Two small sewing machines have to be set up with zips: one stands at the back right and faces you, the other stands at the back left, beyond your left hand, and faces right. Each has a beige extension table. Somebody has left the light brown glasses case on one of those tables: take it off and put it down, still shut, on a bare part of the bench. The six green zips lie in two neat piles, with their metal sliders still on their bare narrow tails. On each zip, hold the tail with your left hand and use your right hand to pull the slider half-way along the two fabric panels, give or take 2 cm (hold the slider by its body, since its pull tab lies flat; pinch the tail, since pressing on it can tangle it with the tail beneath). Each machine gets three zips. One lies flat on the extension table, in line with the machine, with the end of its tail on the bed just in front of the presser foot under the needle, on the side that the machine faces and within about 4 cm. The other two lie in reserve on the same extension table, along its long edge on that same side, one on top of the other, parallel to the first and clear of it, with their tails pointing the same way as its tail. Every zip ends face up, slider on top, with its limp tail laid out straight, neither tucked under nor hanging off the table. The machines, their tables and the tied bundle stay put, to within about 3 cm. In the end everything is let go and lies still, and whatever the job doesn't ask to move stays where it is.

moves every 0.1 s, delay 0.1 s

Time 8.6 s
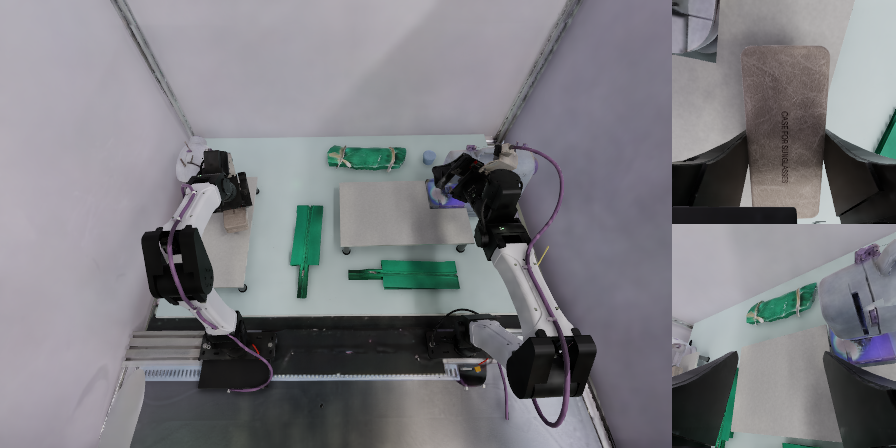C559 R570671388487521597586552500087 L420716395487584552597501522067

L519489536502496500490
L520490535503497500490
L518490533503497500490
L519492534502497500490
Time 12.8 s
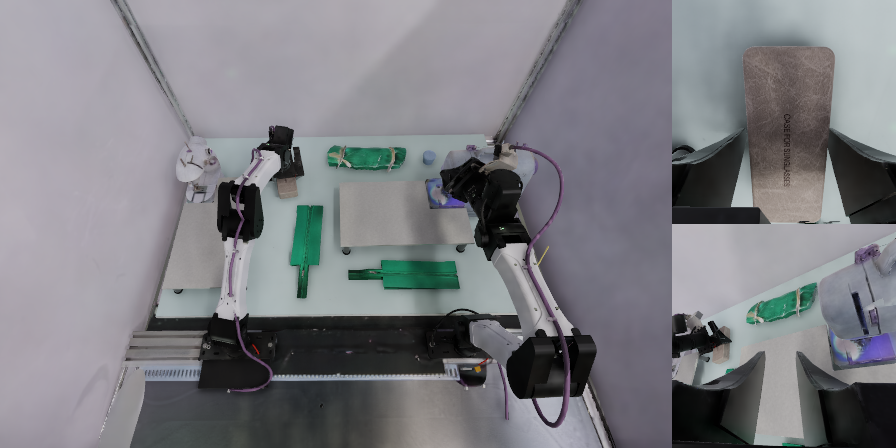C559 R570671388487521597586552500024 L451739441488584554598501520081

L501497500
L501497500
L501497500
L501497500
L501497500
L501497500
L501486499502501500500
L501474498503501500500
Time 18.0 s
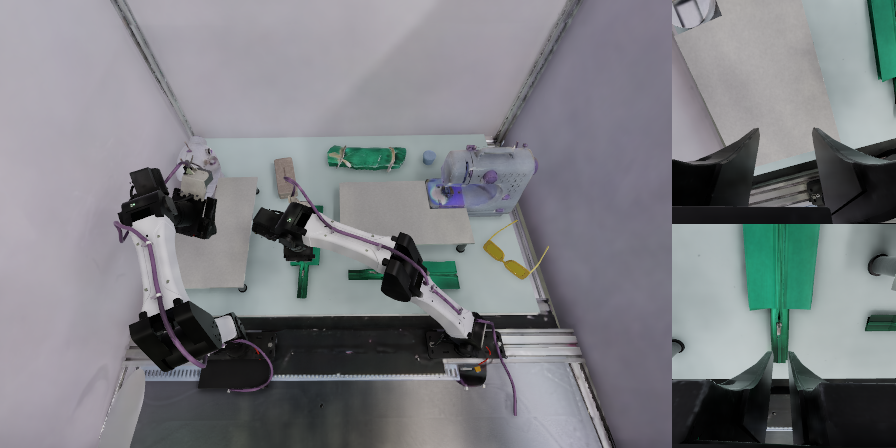C559 R472718350500593537600501498016 L411690360515582555595503469054

R500521495 L505505480498509496500
R502520495500501497500 L505505483499508496500
R502516495 L505503486499507496500
R500511496 L505502487500506496500
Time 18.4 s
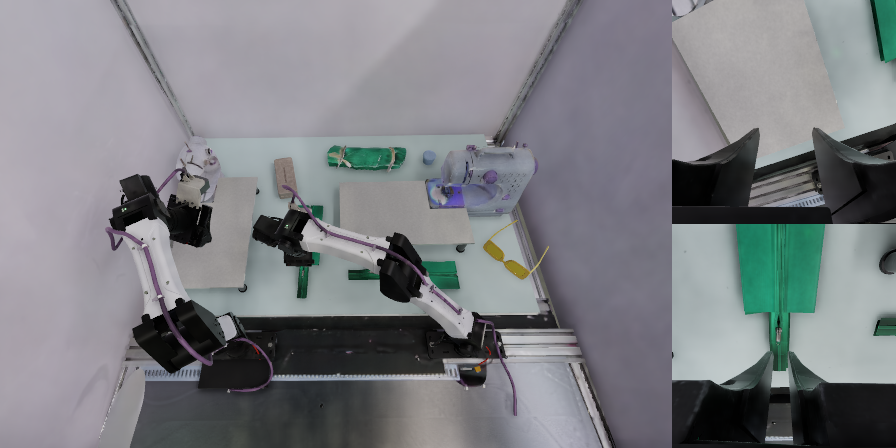C559 R472724349501593536600500497016 L409690355518584552593503464054

R502508495 L507502489500506496500
R503508495 L507501490500505496500
R504510495 L506501490500505496500
R504507495 L507500492501504495500
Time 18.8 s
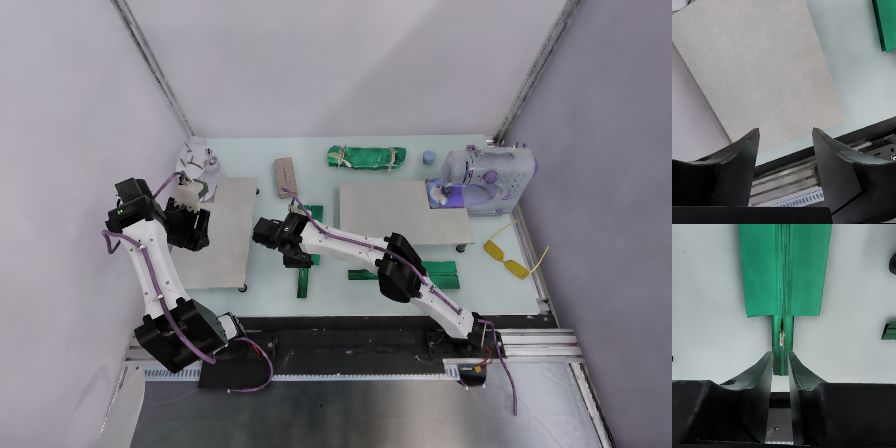C559 R471726349500593537600501497016 L409691353519584551592502462054

R504504495 L507500494501504495500
R504502495 L509499496501503495500
R505502495 L509499497501503496500
R506502495500500497500 L509499497501502496500
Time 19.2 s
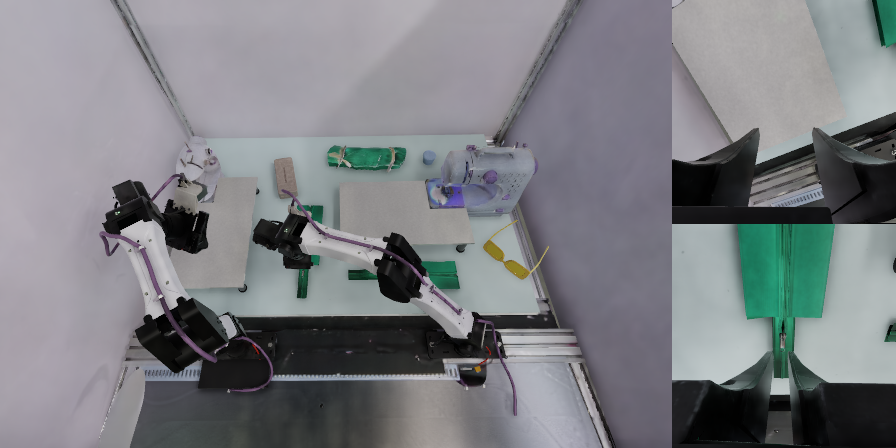C559 R471727349500593537600501497016 L408691352520584550592502461054

R506502495500500497500 L508499498502502496500
R506501496500500497500 L507499498502502496500
R504498498 L506500498501502497500
R504497499 L504501498
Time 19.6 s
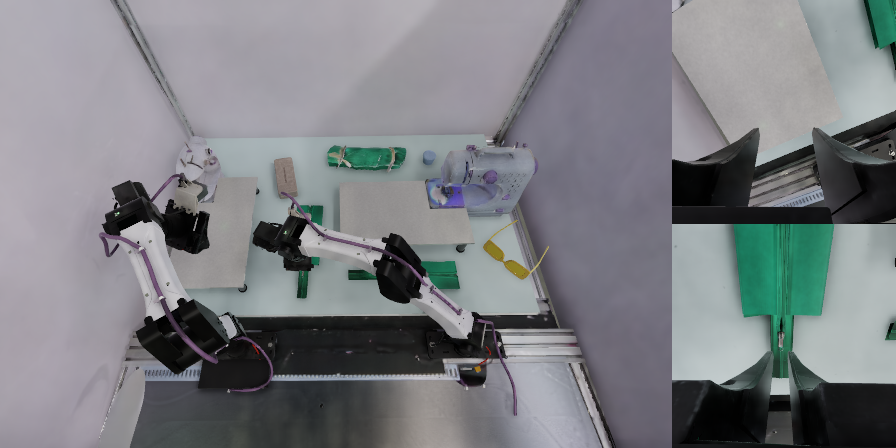C559 R471728348501593536600500497016 L410690352522583551591500459054

R504497501 L502503499
R503497501 L501503499
R502497502 L500503499
R501497502 L500503499
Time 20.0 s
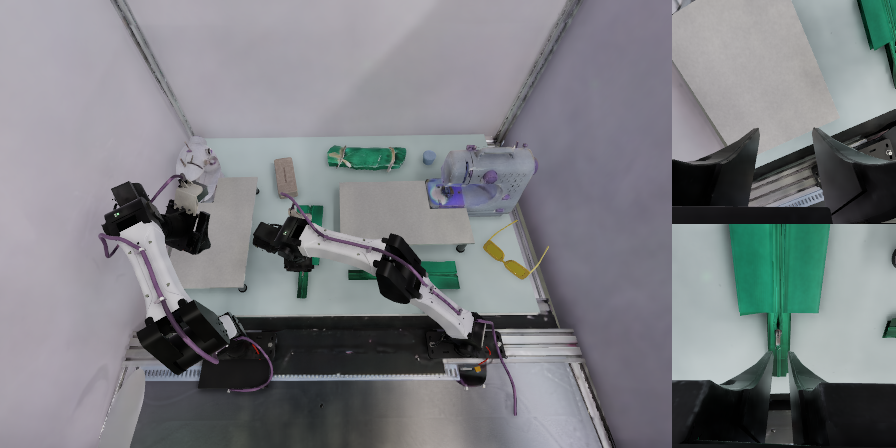C559 R472728348502593536600499497016 L410690351524582551591499458054

R500497502 L500503499
R499497502 L500503499
R499497501 L500503499
R499497501 L500502499
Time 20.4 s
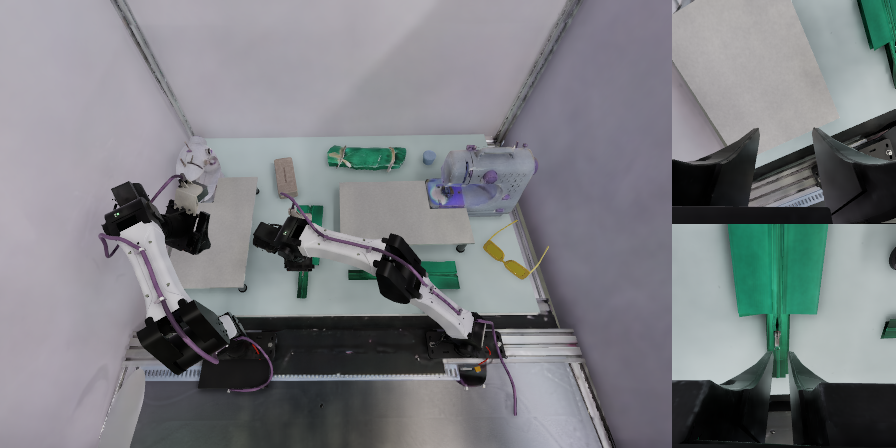C559 R472728348503593536600498497016 L410690351524583551591499458054

R499497501 L499502500
R499497501
R499497501
R499497501
R499498501
R499498501
R499498501
R499498500
R498501505500501501500
R497504509500502501500
R496507512
R496511510500503500500
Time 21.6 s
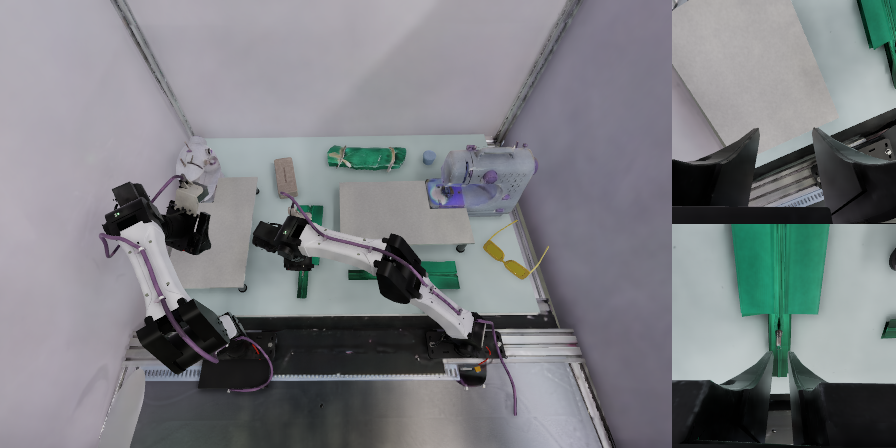C559 R471727348501593537600500497016 L410691351525583550591499458054

R499516509499503498500
R501523506498502496500
R502529502498502495500
R504533500498501495500
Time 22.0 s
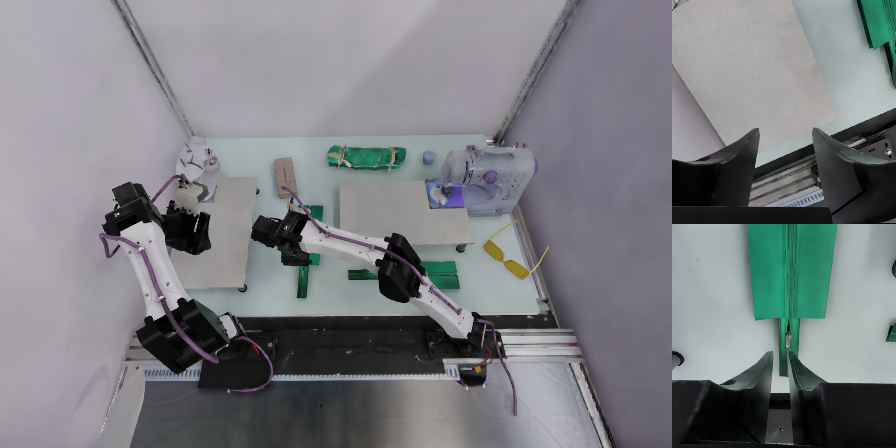C559 R469725351499592538600503496016 L410691351525583550591499458054

R504530499498501495500
R504530499498501496500
R502526500498501496500
R502526500498501496500
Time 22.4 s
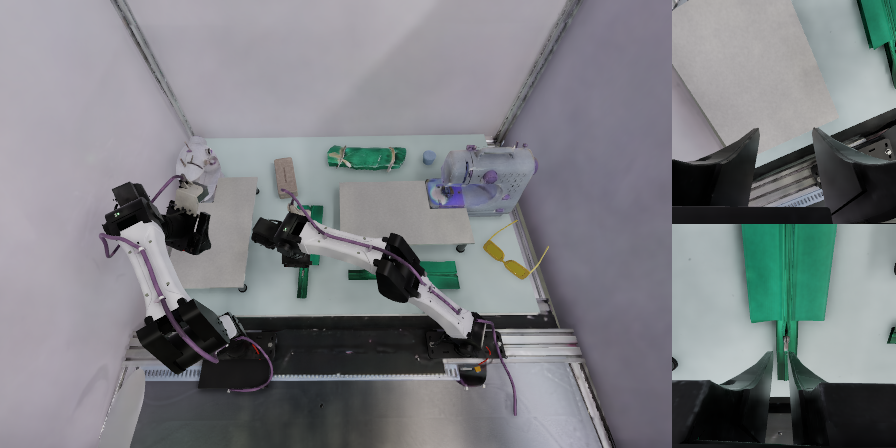C559 R470727351500593538600502495016 L410691351525583550591499458054

R502523500498501497500
R502523500498501497500
R502523500498501497500
R502523499498501496500
R503523499498501496500
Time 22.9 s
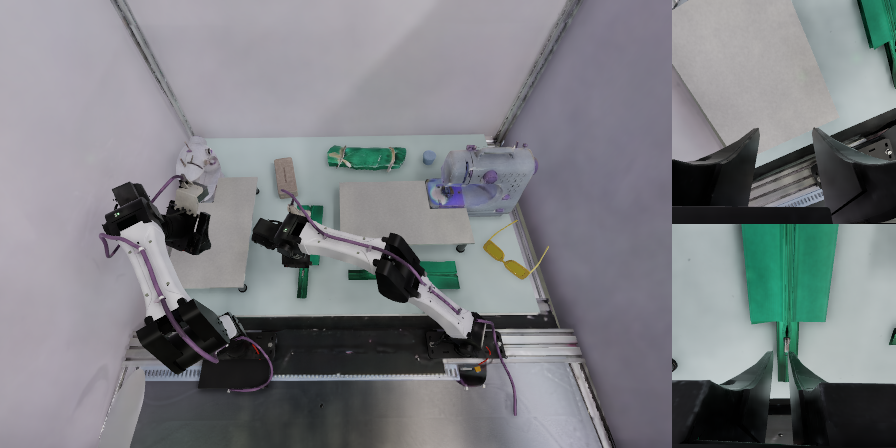C559 R470728351500593538600502495016 L410691351524583550591499458054

R503520499498501496500
R502511499
R500502500
R500496501
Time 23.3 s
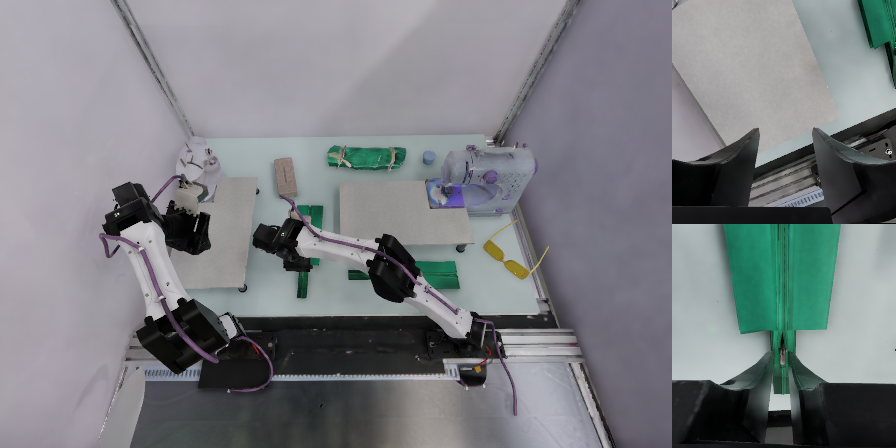C559 R471734350504593536600498494016 L410691351524583550591499458054

R499496501
R499496501
R499496501
R500496501
R499496501
R499496500
R499496500
R499496500
R499496500
R500496500
R500497500
hold
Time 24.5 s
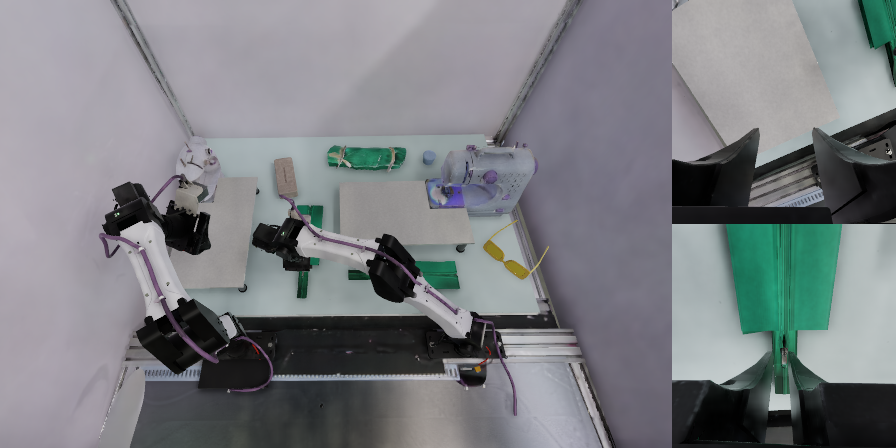C559 R470734350504593536600498494016 L410691351524583550591499458054

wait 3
R500501499
R499504499
R500505498
R501507497
R501508497
R501509496
R500508496
R500507497
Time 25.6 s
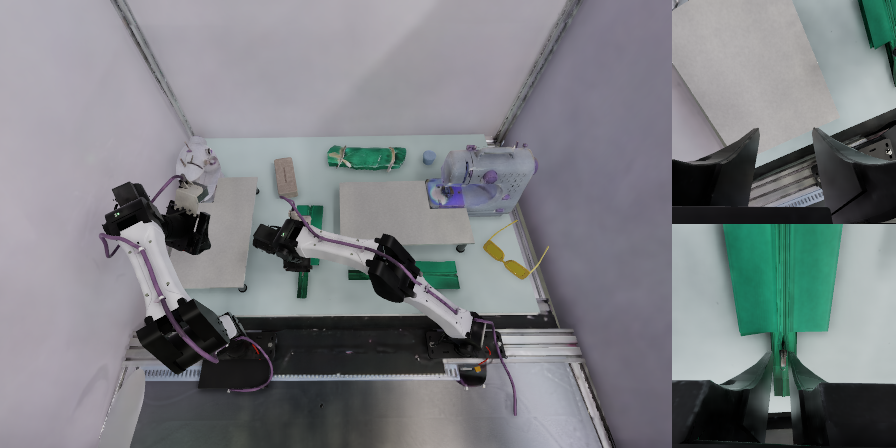C559 R471735350504593536600498494016 L410691351524583550591499458054

R500505497
R500504498
R500504497
R501503497
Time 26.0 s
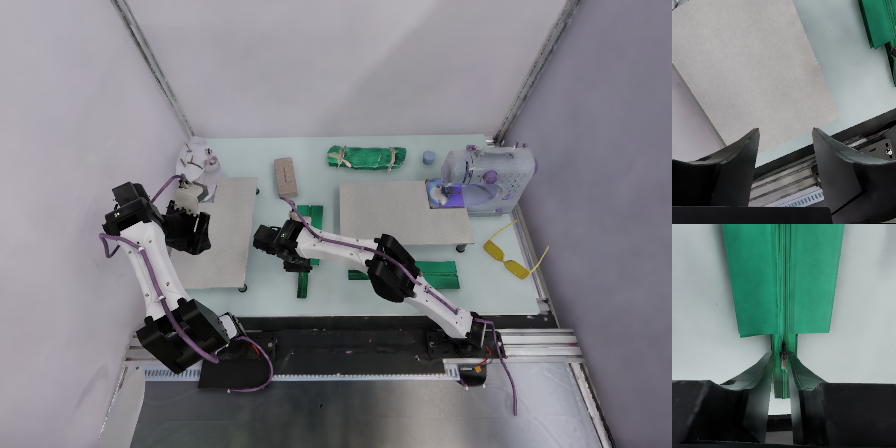C559 R470736350504593536600498494016 L410691351524583550591499458054

R501503497
R501502498
R502502499
R502502499
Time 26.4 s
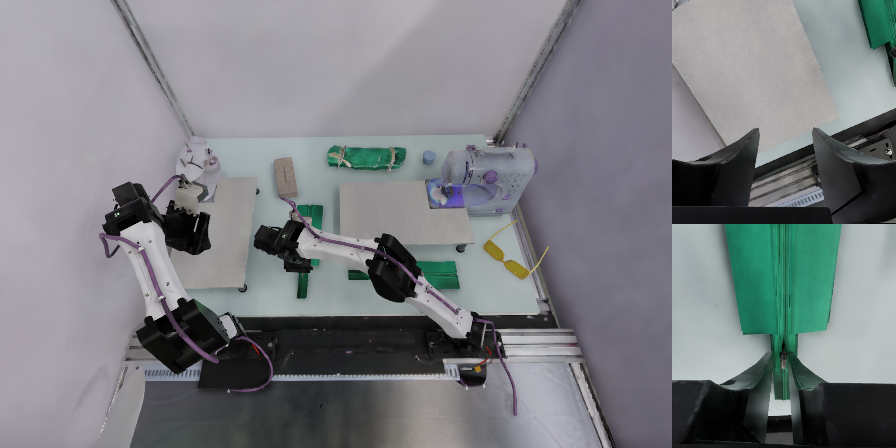C559 R470736350503593537600499494016 L410691351524583550591499458054

R502502499
R502502499
R502502499
R501502499
R501502499
R501502499
R500500500500500500500
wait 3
R502500500500500500490
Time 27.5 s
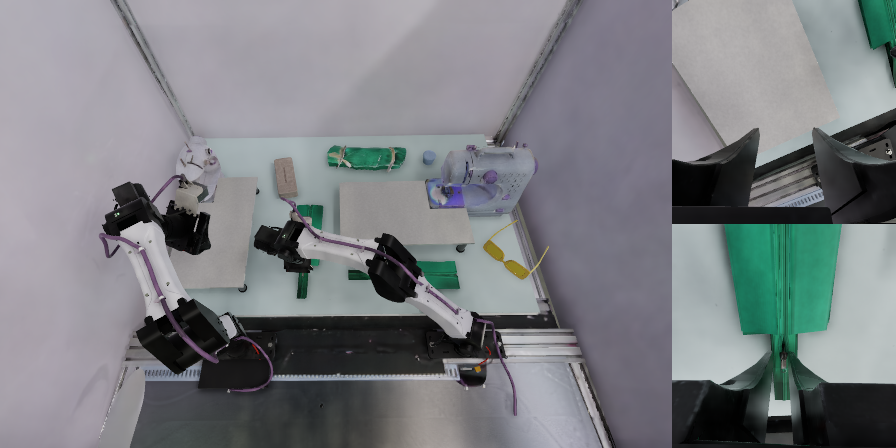C559 R470736350503593537600499494016 L410691351524583550591499458054

R503500500500500500490
R502500500500500500493
hold
hold
